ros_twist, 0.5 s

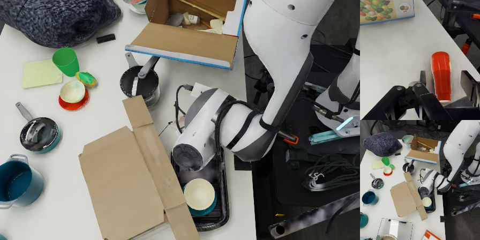R 353 41 44, -30 -71 -64, -92 39 0, 50. Camera 438 498 854, 6 -46 -89, -100 -7 -3

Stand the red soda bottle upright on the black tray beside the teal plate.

twist: {linear: {x: 0.000, y: 0.000, z: -0.001}, angular: {x: 0.00, y: 0.00, z: 0.00}}
gripper: {position: 0.050}
